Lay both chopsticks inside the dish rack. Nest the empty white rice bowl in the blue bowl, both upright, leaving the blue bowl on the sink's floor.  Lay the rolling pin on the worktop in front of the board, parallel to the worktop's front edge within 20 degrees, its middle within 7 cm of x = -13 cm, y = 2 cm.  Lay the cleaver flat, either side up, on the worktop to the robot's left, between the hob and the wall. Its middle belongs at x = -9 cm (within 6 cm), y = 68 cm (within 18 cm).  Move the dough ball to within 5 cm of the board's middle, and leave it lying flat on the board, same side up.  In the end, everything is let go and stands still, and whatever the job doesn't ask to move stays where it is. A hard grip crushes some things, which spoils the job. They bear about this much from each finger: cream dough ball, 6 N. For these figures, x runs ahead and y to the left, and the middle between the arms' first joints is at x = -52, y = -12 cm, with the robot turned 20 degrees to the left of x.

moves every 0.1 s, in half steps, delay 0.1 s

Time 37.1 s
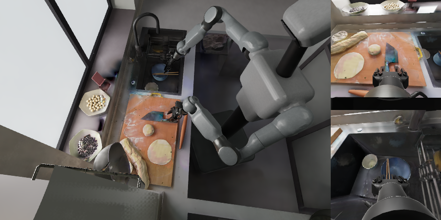C564 R499832501457589485492513599034e583692507 L499803374448585506504495600050e587737295

Re505506503 L502508482e496488489
R499500506 L500506478
R499500506 L502508478
R497498504 L504510478
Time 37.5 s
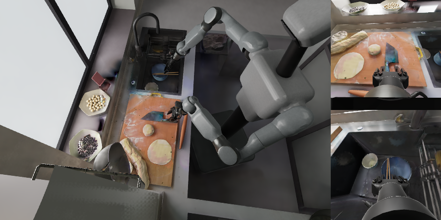C564 R499833501457589485492513599034e583693507 L499802374448585506504495600050e587736295

L503508484
L502504492
L501502496
L499500496
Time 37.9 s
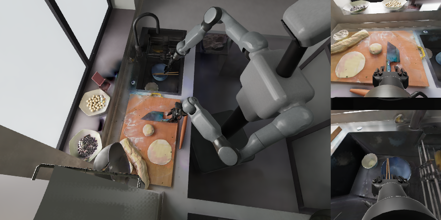C564 R499832501457589485492513599034e583693507 L499804372448586505503496600050e587736294

hold
hold
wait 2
R496512501 L492508498502504500500
R491522502498502500500 L482516496502508500500
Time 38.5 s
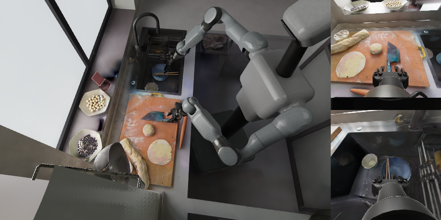C564 R499833502457589485493513599034e582694506 L499804373448585506504495600050e586734294

R489530496 L475528493500508502500e479466494
R487532493 L475534495498506502500e474460499
R489528492 L475530493
R489524492 L475524501
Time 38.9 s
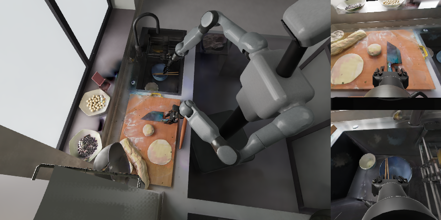C564 R496837502457589485494514599034e578697504 L495809372448585508508496600050e584730293

R491520492 L476512505e477472514
R491516492 L477504504e474462509
R495510493498500500466 L482496498500502502460
R497504493498500500466 L494498501500500500460
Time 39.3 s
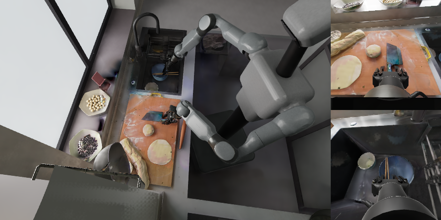C564 R495841501457589485494514599028e575699501 L491811372448585508509496600045e580726295

R499502496500498500477 L500500500500500500461
R501502496500498500490 L500500502500500500471
R501502496500498500490 L500500502500500500471
R501502494500500500490 L500500502500500500471
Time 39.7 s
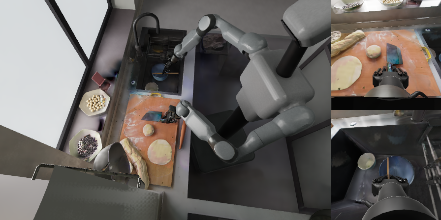C564 R495841501457589485494514599010e575700501 L490811372448585508508496600029e580726296

R501500496
hold
hold
hold
hold
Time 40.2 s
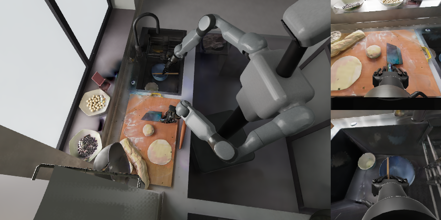C564 R495841501457589485494514599010e575700501 L490811372448585508508496600029e580726296

hold
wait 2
R500488502 L504480499
R500476502 L509462498
R493452503502504500490 L509438496
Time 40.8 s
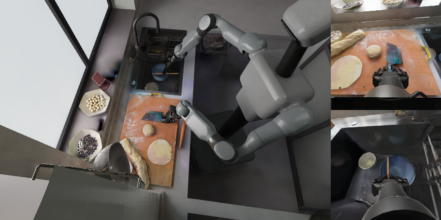C564 R495839500458589485493514599010e577698502 L492809372449586507508496600029e580724294

R491438504504508501490 L509424494e490450469
R484418501505512503490 L521434478502492502490e498452461
R482408500505514503490 L530448461499486504490
R476398495505516503490 L555478440500476502490
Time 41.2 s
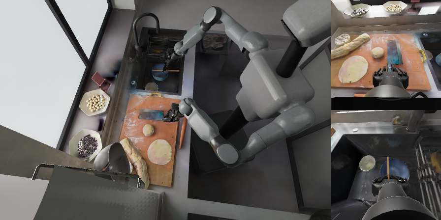C564 R495827501458591493500508600010e585692508 L496798366448586504502496600029e581719287

R476396497505516503490 L565486431502470500490
R478400498505516505490 L577496422502468498490
R481404504505516505490 L577494420502466500490
R493424517505514503490 L578494416502464500490e546494442
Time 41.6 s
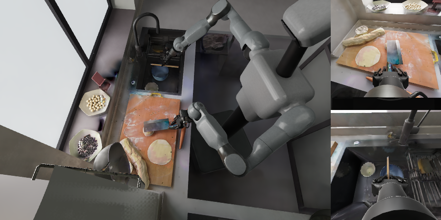C564 R492811502458591502510502600010e595689513 L508797350449586493481496598029e588720277

R500440529504512503490 L578494418502464500490e546486444
R518466553504512501490 L575494409500464502490
R527480571506514501490 L573496409500464502490
R537492581506514499490 L570500408500466500490
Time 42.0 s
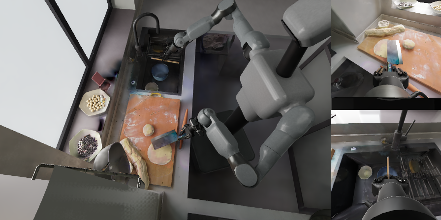C564 R494802509458590509518498598010e603689515 L525797330452585479454496589029e598719266

R538496583506512499490 L564498407500466500490e551472449
R535496589506512499490 L559498400500464502490e551462449
R537498591506514499490 L556498395500464502490
R531498592506514499490 L552502392500464500490
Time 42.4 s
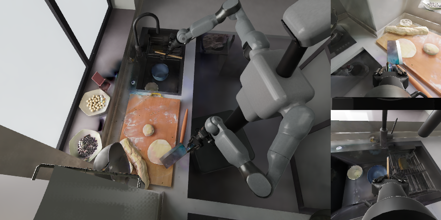C564 R501802527460590518526493596010e611691517 L540798307460585466430496571029e611714255

R526500593507512497490 L550504394500462500490
R514500595506512499490 L537504389500462500490e556470466
R507502597506512499490 L521504386500462500490e549466471
R497504597505510497490 L492502378498462502490
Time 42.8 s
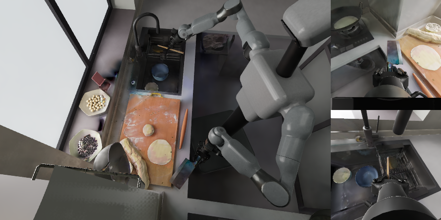C564 R505802544463590524534488593010e610690517 L550800284472586457414496550029e622710249

R487506593505510497490 L478504377498462502490
R477504593506508499490 L459502380499464504490
R472506590506508499490 L451502380499466504490
R472514586507508497490 L446500381498474502490
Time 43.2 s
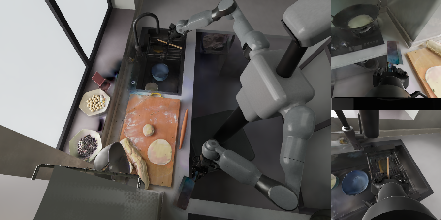C564 R502804560465590528539487591010e601689515 L546802264482586452405497530029e626708247

R470522580507504495490 L444500383498478502490
R476540560507502495490 L442502384500482502490
R480552547507502497490e420556453 L442502384500486502490e476490505
R489566524505498497490e439570457 L444502385497490504490e472492509
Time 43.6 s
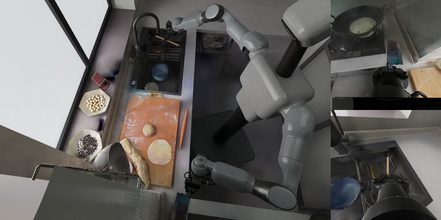C564 R496811574467589531543484589010e582694506 L535804240489586451401497517029e622708248

R495570515 L444504385498492502490
R498568510 L459520408498494500490
R495564507 L469530429498494502490
R497552504 L484542458
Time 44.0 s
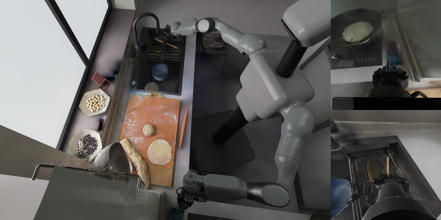C564 R495822577467589532543484589010e575707499 L527807224489586449401496514029e617708250

R500542500 L493550474
R498528500 L499540485
R498522500 L502530492
R498514498502500500514 L501514494500500500522
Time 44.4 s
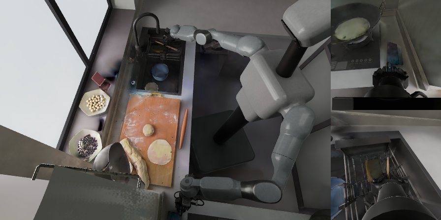C564 R494829577468589533542482589010e574723492 L525816220490585449401496513029e613712253

R499506496500500500514 L501506496500500500522
R496498499498500500512 L502502498500500500519
L502502500500500500505
hold
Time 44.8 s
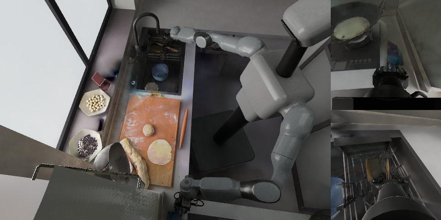C564 R495830577468589533542482589023e574726490 L525816219490585449401496513049e613712253

hold
hold
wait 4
R509480494500500500500 L502476502
R517462485 L501452504
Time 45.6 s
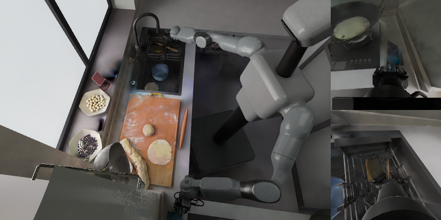C564 R495830576468589534541481589023e576719494 L526816219490586449401496513049e614711252

R532424472e542316594 L499416514500502502500
R541404467495504503500 L501396525500504502500
R537400457493504507500 L507398544502514502519
R533406447493504507500 L517412558502522502519
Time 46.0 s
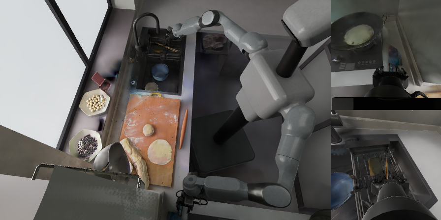C564 R501817572470589535541479589023e583696506 L527801222489585449401497515052e619706249

R520424422491508506500 L526434562500524502528
R504440401488510508500 L524448562500524502518
R488462379486508507500 L519466549500518500517
R482478378487508505500 L514476531500512500508
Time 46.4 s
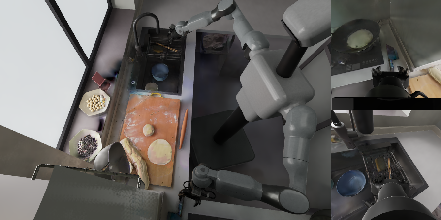C564 R505803554470590531547485587023e604689516 L532788234481585452405496530084e628700244

R481486374487508504505 L505488515500508500505
R480486376489508504505 L502494502
R482488384489506504505 L498496500
R483488391489506502500 L498496498
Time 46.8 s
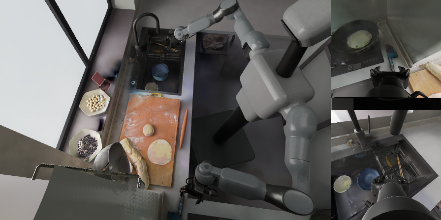C564 R502800531470592526553493585028e605690516 L533787236479586453406496534089e630699244

R485490422493504503500 L496496499e494482499
R487492444495502503500 L496496499e492478498
R496496477 L498496500
R496498491
